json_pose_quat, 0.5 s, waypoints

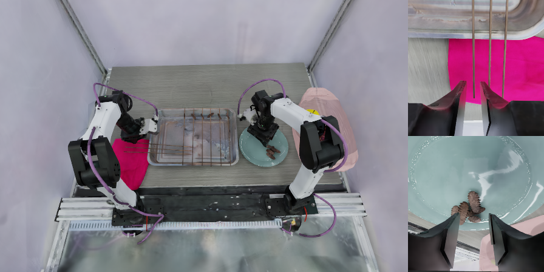R 277 -251 56, -1 -2 -100, 75 -66 1, 41. L 296 315 98, -2 -27 -96, -100 3 1, 17. Camera -154 37 941, 47 -1 -88, -5 -100 -1
{"right": {"position": [0.277, -0.251, 0.056], "rotation": [0.007, 0.911, 0.412, -0.008], "gripper": 0.041}, "left": {"position": [0.296, 0.315, 0.098], "rotation": [0.104, 0.691, -0.710, 0.091], "gripper": 0.017}}

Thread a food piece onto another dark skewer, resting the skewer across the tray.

{"right": {"position": [0.275, -0.250, 0.043], "rotation": [0.004, 0.911, 0.412, -0.005], "gripper": 0.032}, "left": {"rotation": [0.105, 0.691, -0.710, 0.091], "gripper": 0.018}}
